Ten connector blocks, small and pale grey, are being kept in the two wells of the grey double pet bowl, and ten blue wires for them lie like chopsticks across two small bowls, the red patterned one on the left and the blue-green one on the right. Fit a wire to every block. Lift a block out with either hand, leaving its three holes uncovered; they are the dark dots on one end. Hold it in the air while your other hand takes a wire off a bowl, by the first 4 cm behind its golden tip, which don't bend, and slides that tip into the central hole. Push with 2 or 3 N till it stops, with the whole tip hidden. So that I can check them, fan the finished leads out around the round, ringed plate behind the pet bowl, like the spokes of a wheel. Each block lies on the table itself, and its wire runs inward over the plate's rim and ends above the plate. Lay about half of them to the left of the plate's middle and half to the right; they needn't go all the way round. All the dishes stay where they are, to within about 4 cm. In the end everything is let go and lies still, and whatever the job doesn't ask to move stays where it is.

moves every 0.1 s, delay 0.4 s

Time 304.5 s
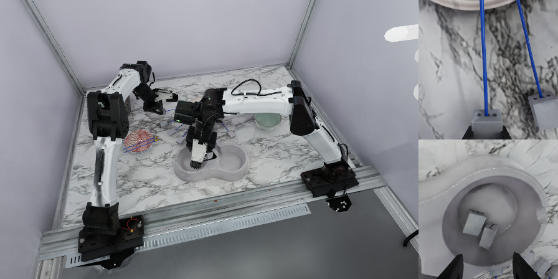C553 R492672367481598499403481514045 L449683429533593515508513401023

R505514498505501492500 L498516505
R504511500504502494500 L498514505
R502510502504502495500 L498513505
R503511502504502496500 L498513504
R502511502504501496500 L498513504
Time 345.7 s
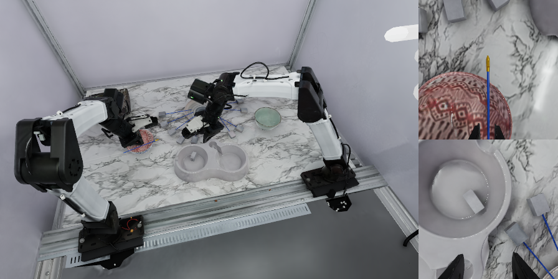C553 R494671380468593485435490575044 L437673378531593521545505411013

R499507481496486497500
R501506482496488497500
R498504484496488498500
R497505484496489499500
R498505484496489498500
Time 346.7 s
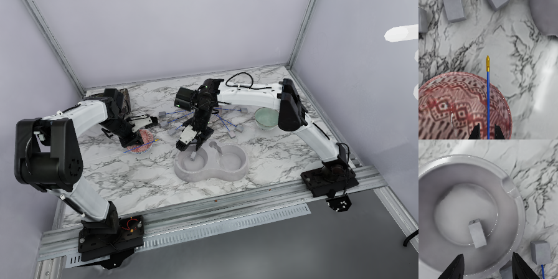C553 R487675374473594477417489554044 L437673378531593521545505411013

R505500490496497498500
R505500490496497498500
R505500490496497498500
R504500491496497498500
R502500493497498498500
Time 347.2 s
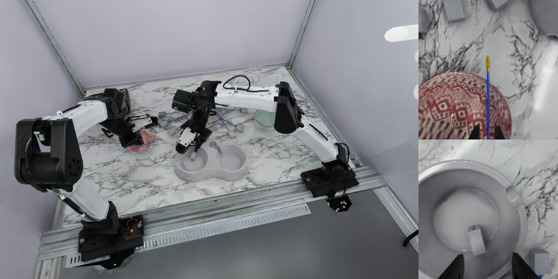C553 R486676373474594476415489551044 L437673378531593521545505411013

R501500496
R501501498
R501502500
hold
hold
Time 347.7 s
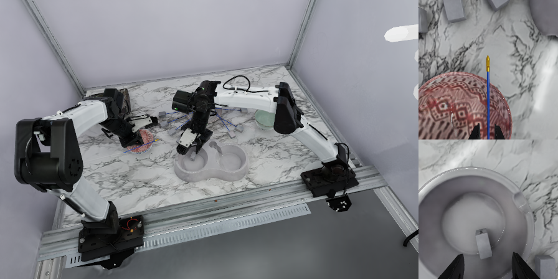C553 R487675371476593472413493549044 L437673378531593521545505411013

hold
hold
R499499501
R499499501
hold
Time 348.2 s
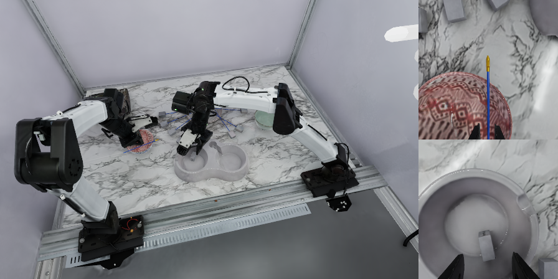C553 R487676370478593471413494549044 L437673378531593521545505411013

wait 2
R500502502505506497491
R501505504509511493491
R501507505514516490494
R502509505516519487500
R505513506513516488500
R509515508509512490500
R512516509505509491500
R510514510503506493500
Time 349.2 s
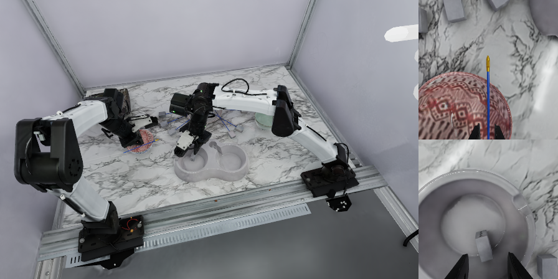C553 R486676370479596481417493555036 L437673378531593521545505411013

R508515509503505494500
R507516508502504494500
R506513508502504495500
R505508508502503496500
R504504508503503497500
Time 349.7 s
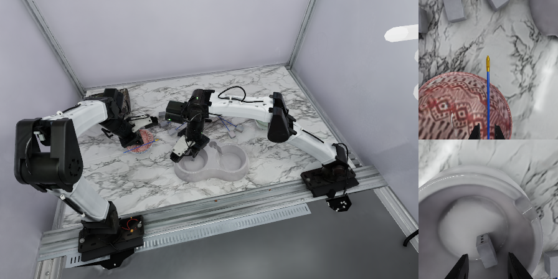C553 R486680369485598487421496561036 L437673378531593521545505411013

R503500508503503498500
R504503508503503498500 L496495498501500500500
R505506507502503497500 L493491497502500500500
R504507506502503497500 L491488495
R504508506501502497500 L491488494502501500500
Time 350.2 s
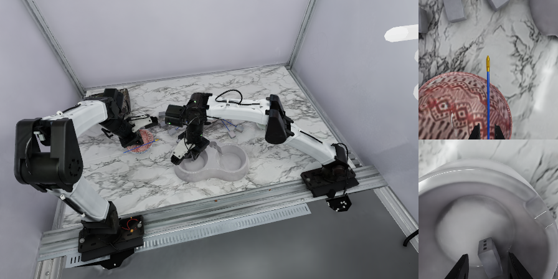C553 R487682369487598487421498561036 L437673378531593521545505411013

R504508506501502497500 L493493493
R504508506501502497500 L495500493
R503507506502502498500 L496505493496501499500
R502506506 L496509492495501499500
R502506506 L496511492494500499500
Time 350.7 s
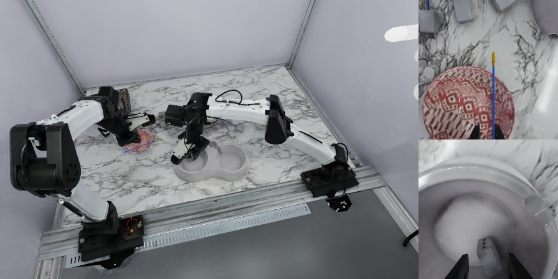C553 R487684369489599488421499562036 L435669378531592526545510412013

R502507506 L497512492494501498500
R503506505 L498512491494501498500
R502504505 L499511491494501498500
R501503505 L501511491494501498500
R501501506 L501511491494501498500
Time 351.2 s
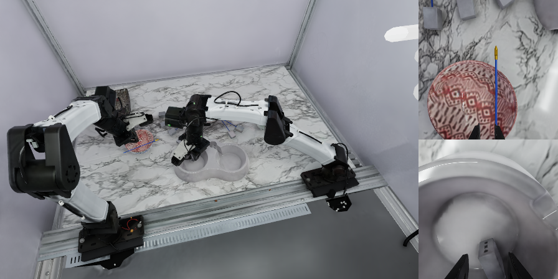C553 R488685369491599488421500562036 L434669378530592526545511411013

R500499505 L501512491494501498500
R500498504 L501511492494500498500
R500496503 L501510493495500499500
R500496502 L501506495497500499500
R500497502 L501502497
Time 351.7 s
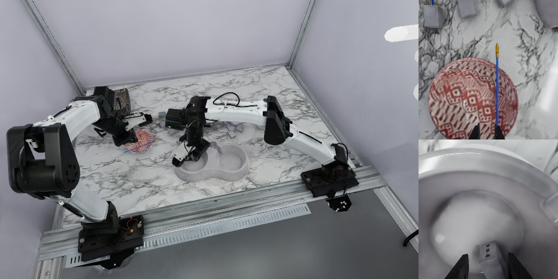C553 R488687370492599489422501562036 L433669377531592526545510411013

R500497502
R500497502
R500497502
R500497502
R500497501
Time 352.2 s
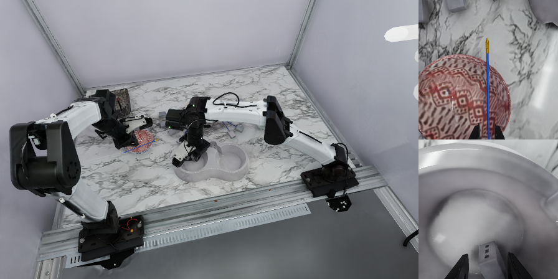C553 R488687370492599489422500563036 L433672375532592521545505411013

R500497501
R500497501
R500497501
R500497501
R500498500
hold
R499499499
R499499498
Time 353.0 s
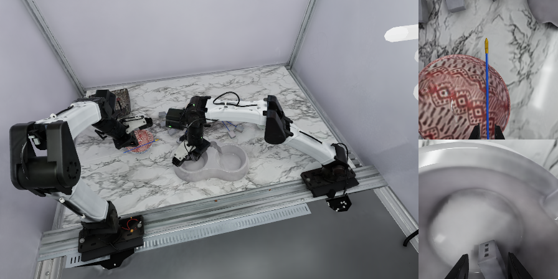C553 R488687371491599489423500563036 L433672375532592521545505411013

R499499498
R498499498
R498499498
R498499499500499500470
R498499499500499500470
R499500498499499500482
R503506497499499498491
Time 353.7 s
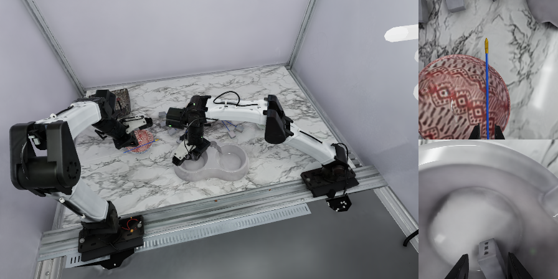C553 R488687371491599489423500563036 L433672375532592521545505411013

R506510497498499496491
R505510497498500496491
R505510497498500497490
R503509498
R500496498499500501490
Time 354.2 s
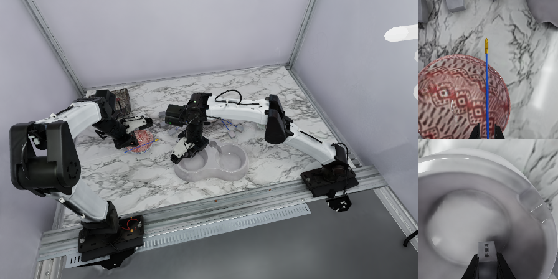C553 R487684372488599491423496563015 L433672375532592521545505411013

R498481499500500504490
R496465500501500508490
R496451500501500510490
R496445500501500511490
R495442500502500512490
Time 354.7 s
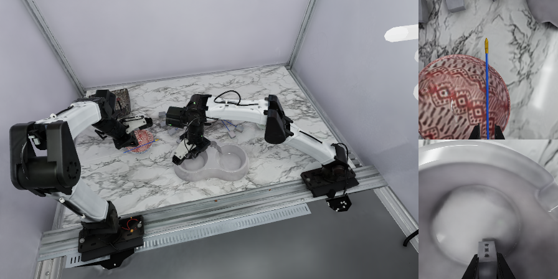C553 R489685371491599490423500563015 L433672375532592521545505411013

R496452500501500510490
R496463500501500508490
R496471500501500507490
R496474500501500507490
R496475500500500507490
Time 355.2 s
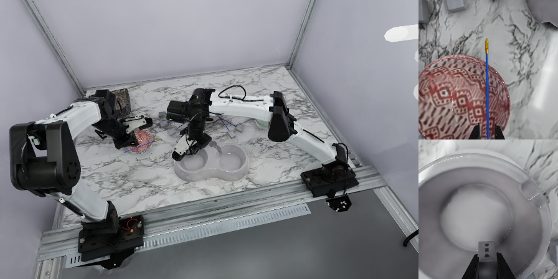C553 R489677371486599491423495563015 L433672375532592522545505411013

R496475500500500506490
R496478500500500506490
R497485500500500504490
R498493500
hold
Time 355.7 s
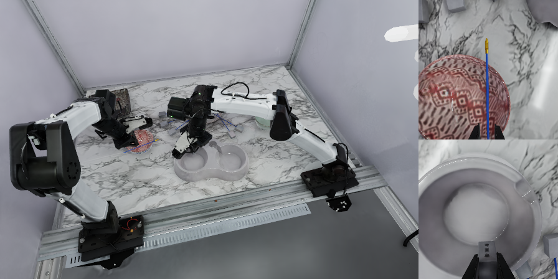C553 R489674371484598491423493563015 L433672375532592522545505411013

R500503500
R501504501
R501504501
R500504501
R500504501
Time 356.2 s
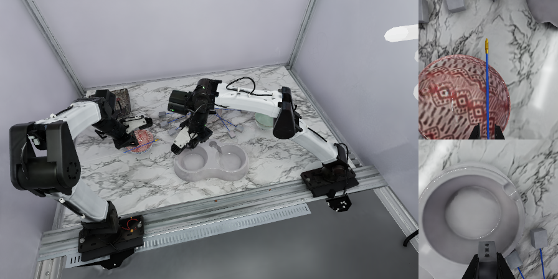C553 R488669371480598491423490563015 L433672376532592522545505411013

R500504501
R500503500
R499503500
R499503500
R499503500
R500504500
R500505500
R500505500
R501505500
R500505500
R500504500
R501503500
hold
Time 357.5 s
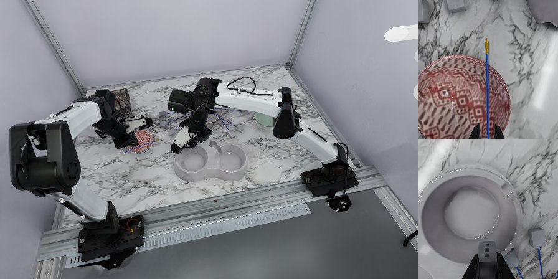C553 R487669371480598491423490563015 L433672376532592522545505411013

hold
hold
L509498504
L516496508501500500500
L521495511
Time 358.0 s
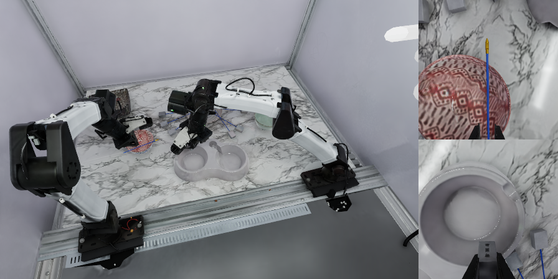C553 R488669371480598491423490563015 L433672376532592522545505411013

L521494512503500500500
R500498500 L515498513502499500500
R499497500 L509500514
R499497500 L507503513
R499497500 L507506512500499501500
R499497500 L507508511
R499497500 L507510510
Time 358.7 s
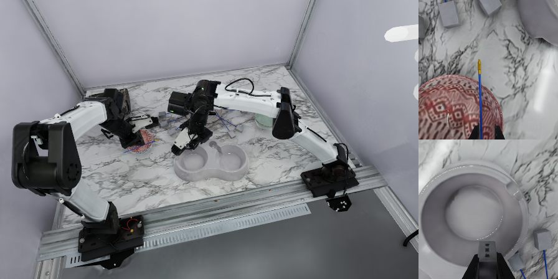C553 R488670371482598491423491563015 L439671377533592522544506410013

R499497500 L506509510498499501500
R499497500 L505506509
R499497500 L504505508
R499497500 L503502508
R498497500 L502500508
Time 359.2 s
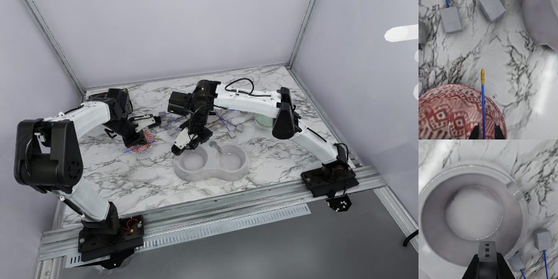C553 R488670371482598491423491563015 L441673378533592523544506411013

R498497500 L502500508
R498497500 L502500508
L502500507
L501499506
L500499503
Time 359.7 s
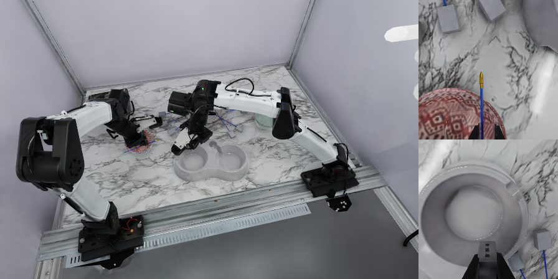C553 R488670371481598491423491563015 L442674378533592521545504411013

hold
hold
hold
hold
hold
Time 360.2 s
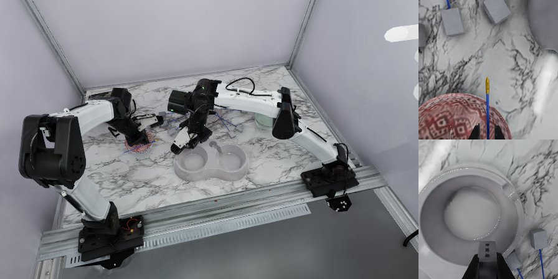C553 R487669371480598491423490563015 L442674380532592521545505411013

hold
L500504500499500500500
L500508500498500500500
L500511500496500500500
L501513500495500500500
L501508500497500500500
L501503500
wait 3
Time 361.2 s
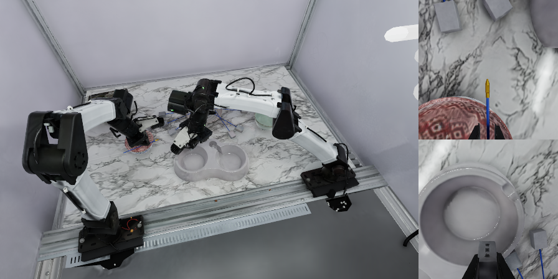C553 R487669371480598491423490563015 L442678380532593517545501411013

hold
L501499499500501500487
L501499499500501500487
L500499499500500500494
hold
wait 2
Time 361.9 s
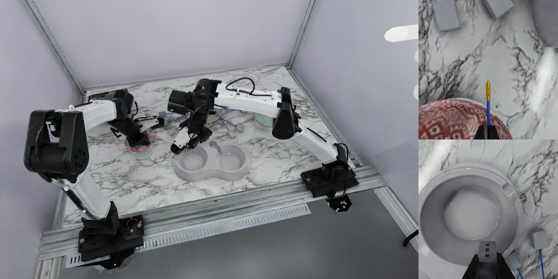C553 R487669371480598491423490563015 L442678380532593517545502411001

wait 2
R505501504497507498490
R509501509494515497490
R513501512492522495490
R517500514490526494490
R518497513489528494490
R519494510489528495490
R519489508489529496490
R518483508489529497490
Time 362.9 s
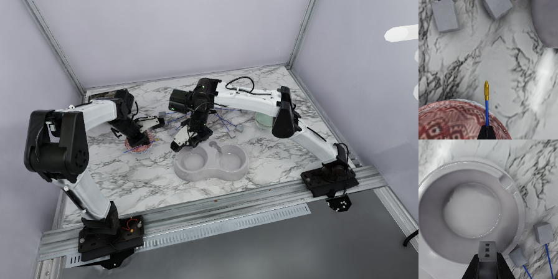C553 R489671374482598490433495574015 L442678380532593517545502411001

R514478509490529500490 L502489501505504500500
R513478510490529500490 L503478503510507501500
R514481509489529499490 L509476509515513501500
R513482509489529499490 L514478515518518502500
R513484509489529499490 L519488520518521502500
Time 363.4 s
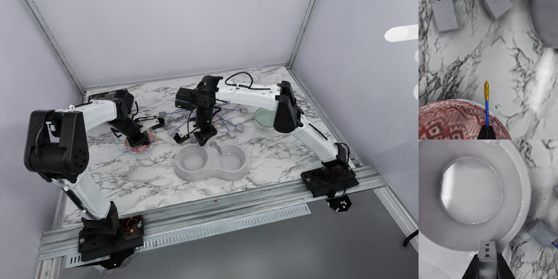C553 R497674378488598483460511591015 L442678380532593518545502411001

R513484509490529499490 L522494525519523502499
R512482509490529499490 L523495530521524502499
R511481509491529499490 L525496532522524502499
R512482509490529499490 L526497532522525501499
R513484509490529499490 L527500533522525501499
